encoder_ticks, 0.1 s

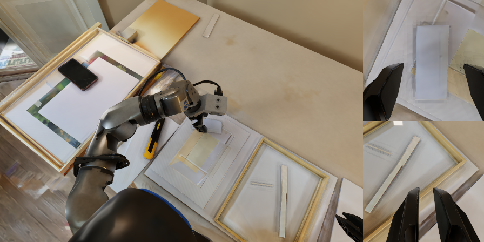R joints -92 -96 97 36 73 4 76, 293 -314 122, 44 54 -72, 77 -64 -1, 14. L joints -89 47 -57 16 -30 64 -54, 361 70 47, 20 -41 -89, -91 -42 -2, 63. Camera 105 -8 606, 35 23 -91, 56 -83 0
1000,952,3154,2452,2879,2090,2909,14,1040,2577,1394,2235,1708,2778,1439,63

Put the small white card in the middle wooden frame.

1000,952,3154,2452,2879,2090,2909,16,1059,2574,1396,2227,1711,2768,1457,60
